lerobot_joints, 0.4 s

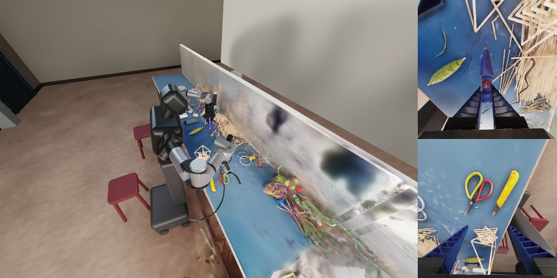R joints -53 -93 44 -122 -105 76 29, 273 -254 130, -5 17 -98, -97 -25 0, 95. L joints -70 76 -58 -90 93 85 -24, 406 308 102, 0 0 -100, 99 -16 0, 21. Camera 28 -843 993, 22 70 -68, 95 -31 0
{"right_j1.pos": -53.1, "right_j2.pos": -93.2, "right_j3.pos": 43.8, "right_j4.pos": -122.3, "right_j5.pos": -105.4, "right_j6.pos": 76.0, "right_j7.pos": 29.0, "right_grip.pos": 92, "left_j1.pos": -69.5, "left_j2.pos": 75.6, "left_j3.pos": -58.2, "left_j4.pos": -90.0, "left_j5.pos": 92.5, "left_j6.pos": 85.1, "left_j7.pos": -23.9, "left_grip.pos": 20}

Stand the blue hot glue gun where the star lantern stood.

{"right_j1.pos": -53.1, "right_j2.pos": -93.2, "right_j3.pos": 43.8, "right_j4.pos": -122.3, "right_j5.pos": -105.4, "right_j6.pos": 76.0, "right_j7.pos": 29.0, "right_grip.pos": 93, "left_j1.pos": -63.3, "left_j2.pos": 73.7, "left_j3.pos": -55.8, "left_j4.pos": -84.3, "left_j5.pos": 89.2, "left_j6.pos": 82.3, "left_j7.pos": -15.8, "left_grip.pos": 0}
